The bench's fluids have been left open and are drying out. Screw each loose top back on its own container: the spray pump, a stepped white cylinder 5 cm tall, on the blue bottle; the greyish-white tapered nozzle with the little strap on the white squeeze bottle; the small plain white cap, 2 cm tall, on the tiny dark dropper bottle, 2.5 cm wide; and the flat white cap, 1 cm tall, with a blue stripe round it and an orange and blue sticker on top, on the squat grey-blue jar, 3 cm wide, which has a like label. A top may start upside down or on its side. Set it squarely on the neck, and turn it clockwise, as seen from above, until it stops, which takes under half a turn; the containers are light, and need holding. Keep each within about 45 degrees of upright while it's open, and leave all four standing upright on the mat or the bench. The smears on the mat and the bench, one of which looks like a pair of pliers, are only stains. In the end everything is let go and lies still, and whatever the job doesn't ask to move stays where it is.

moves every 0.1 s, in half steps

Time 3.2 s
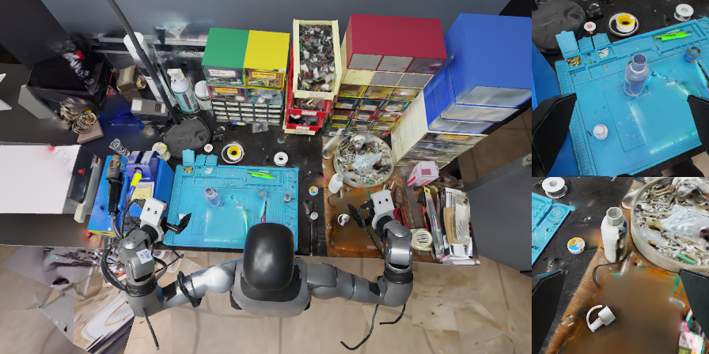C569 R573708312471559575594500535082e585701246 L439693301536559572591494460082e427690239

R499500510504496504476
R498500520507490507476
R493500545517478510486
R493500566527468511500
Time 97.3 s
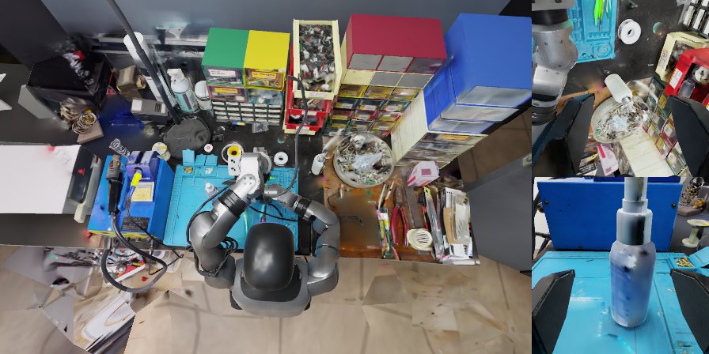C569 R463725321400504499499501600069e547719297 L501686333519587545492456589054e469655277

hold
hold
hold
hold
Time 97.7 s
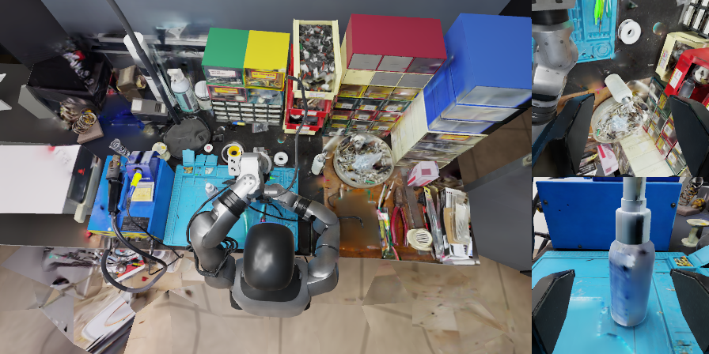C569 R463726321400504499499501600069e547719297 L501686333519587545492456589054e469655277

hold
hold
hold
hold
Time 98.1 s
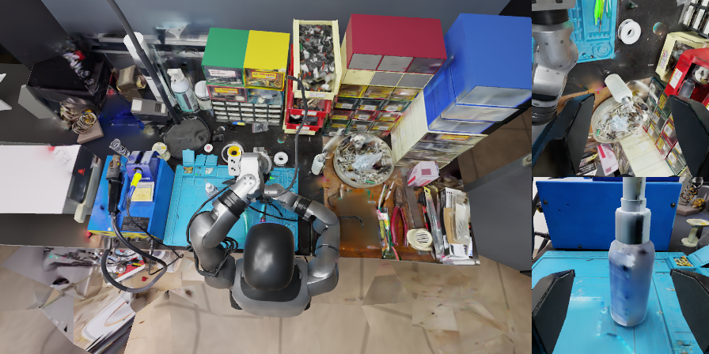C569 R463726321400504499499501600069e547719297 L501686333519587545492456589054e469655277

hold
hold
hold
hold
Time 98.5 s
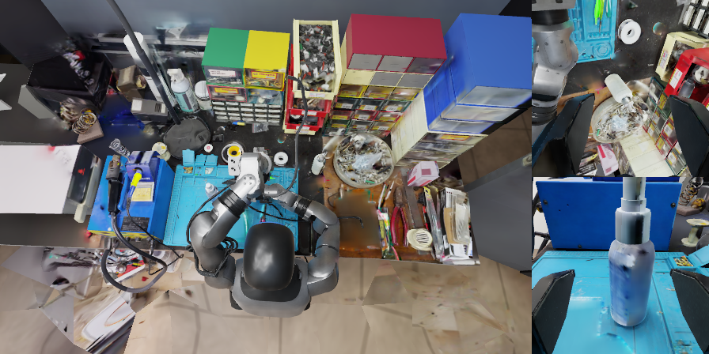C569 R463726321400504499499501600069e547719297 L501686333519587545492456589054e469655277

done
